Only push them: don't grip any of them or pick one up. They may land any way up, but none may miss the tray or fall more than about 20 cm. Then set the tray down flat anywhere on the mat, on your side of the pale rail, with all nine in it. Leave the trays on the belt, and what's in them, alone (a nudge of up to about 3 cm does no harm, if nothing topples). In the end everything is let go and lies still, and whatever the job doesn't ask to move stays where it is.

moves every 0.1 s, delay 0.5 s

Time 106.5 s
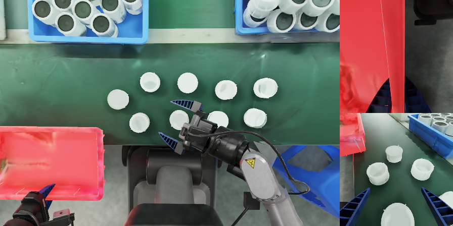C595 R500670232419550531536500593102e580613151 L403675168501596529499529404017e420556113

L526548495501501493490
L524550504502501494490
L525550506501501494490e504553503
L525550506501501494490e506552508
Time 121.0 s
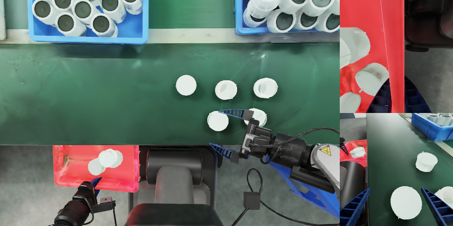C595 R543671224416548524528500596102e617587163 L428719159519594527505527404017e409588130

R509501503
Re498503497
Re497503498
hold
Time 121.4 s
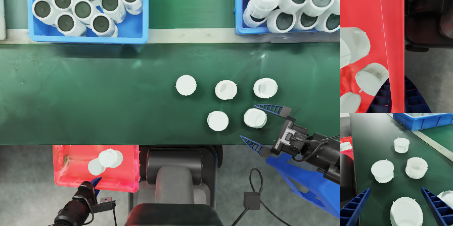C595 R568671229421550535541500591102e618585159 L428719159519594527505527404017e409588130

hold
hold
hold
R505501499500506500500
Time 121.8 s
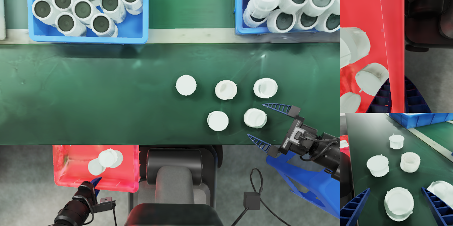C595 R572671229422550537543500590102e617585159 L428719159519594527505527404017e409588130

R510501498500511501500
R511501495499514501500
R511501496499514500500
R506517496500508500500
R502533498
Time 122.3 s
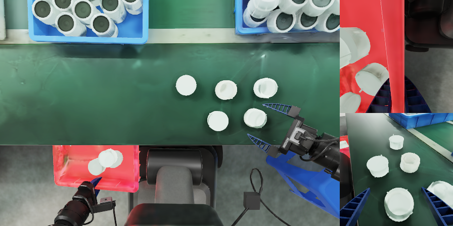C595 R573671230422550538544500590102e617585158 L428719159519594527505527404017e409588130

R499532500
R499523502
R486512500501496502500
R472504498501492503500
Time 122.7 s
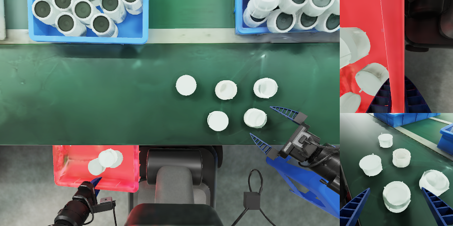C595 R577673228430550551559500581102e614585151 L428719159519594527505527404017e409588130

R457500496502482503500
R449499494502473504500
R446498496501476503500
R447499497501482500500e493511516
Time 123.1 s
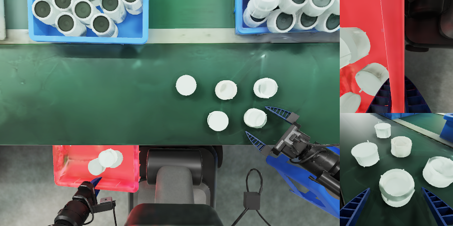C595 R576684228430550551559500581102e610594155 L428719159519594527505527404017e409588130

R444499495501490500500e489511500
R443497497501497501500
R443498493500496501500
R442498492500494501500
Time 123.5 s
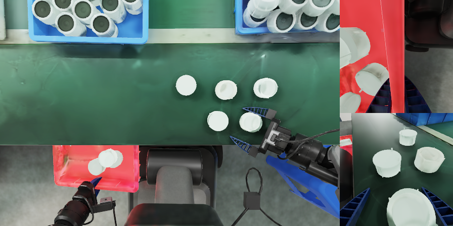C595 R559684226417546531535501594102e609598162 L428719159519594527505527404017e409588130

R442498494500492501500
R443497494500491501500
R443497495501490501500
R443498495501490501500e477518518
